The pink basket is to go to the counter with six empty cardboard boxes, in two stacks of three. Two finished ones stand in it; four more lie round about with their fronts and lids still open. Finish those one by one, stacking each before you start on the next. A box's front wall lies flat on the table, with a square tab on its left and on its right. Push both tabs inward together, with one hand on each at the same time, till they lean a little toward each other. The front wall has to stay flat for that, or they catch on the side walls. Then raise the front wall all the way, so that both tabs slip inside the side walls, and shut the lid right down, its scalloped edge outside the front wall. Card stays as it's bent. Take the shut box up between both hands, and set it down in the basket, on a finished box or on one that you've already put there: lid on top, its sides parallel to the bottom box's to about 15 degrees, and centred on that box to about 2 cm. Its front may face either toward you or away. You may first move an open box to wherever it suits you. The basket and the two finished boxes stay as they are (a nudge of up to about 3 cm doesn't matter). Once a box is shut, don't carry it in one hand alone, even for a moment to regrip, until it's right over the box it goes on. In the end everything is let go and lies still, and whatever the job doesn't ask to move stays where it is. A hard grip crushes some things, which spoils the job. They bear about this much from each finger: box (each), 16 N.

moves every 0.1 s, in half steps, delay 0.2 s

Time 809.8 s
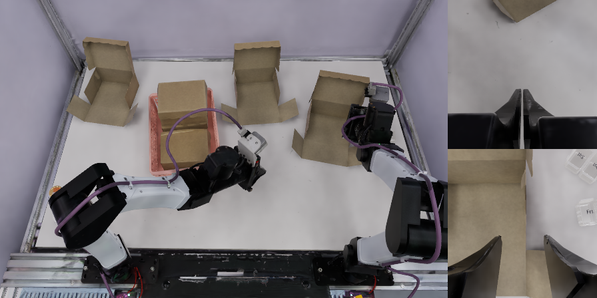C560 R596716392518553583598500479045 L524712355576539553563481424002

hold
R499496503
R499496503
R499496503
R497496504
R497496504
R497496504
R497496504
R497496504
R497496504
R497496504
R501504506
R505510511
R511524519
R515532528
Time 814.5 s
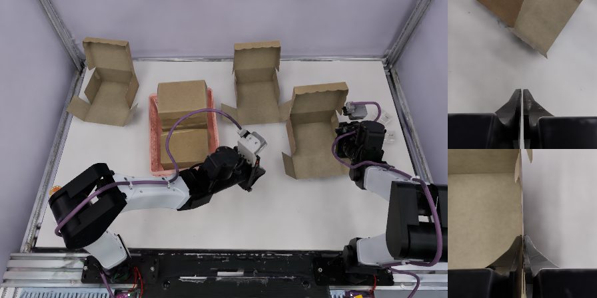C560 R582724387492550586600499509002 L524713355575539553563481425002

R486536480491502504500
R492532479493504503500
R494528478493504503500
R494528478493502503500
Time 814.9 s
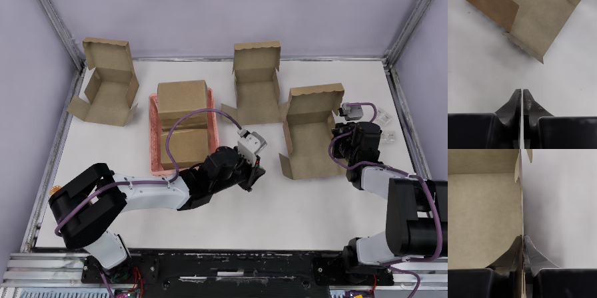C560 R580725387491550586599499510002 L524713355575539553563481425002

R494530478490502502500
R493526481492502502500
R495516489495502503500
R498510492
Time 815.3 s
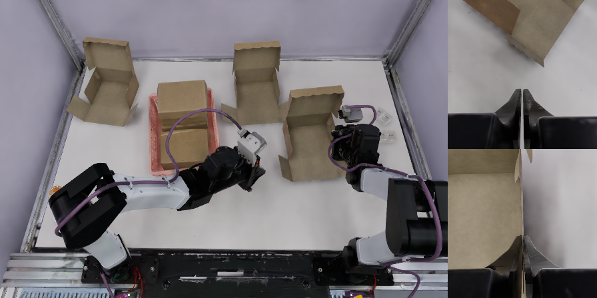C560 R580727385492551586600500510002 L524713355575539553563481425002

R501504497
hold
hold
hold
